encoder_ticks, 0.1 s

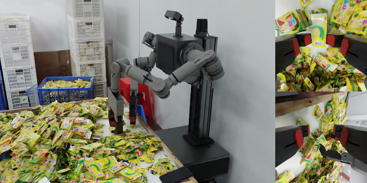R joints 119 -95 -125 -111 -147 -91 76, 358 90 77, 29 68 -67, 26 62 74, 106. L joints -146 -99 145 -64 -47 97 122, 485 123 27, -3 -16 -99, 1 99 -16, 25. Camera 903 1675 883, -32 -88 -34, -94 34 0
3407,966,631,782,379,1014,2908,106,389,927,3693,1320,1513,3154,3433,25

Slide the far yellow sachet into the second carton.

3544,1014,700,928,647,964,2709,106,389,927,3693,1320,1513,3154,3433,15
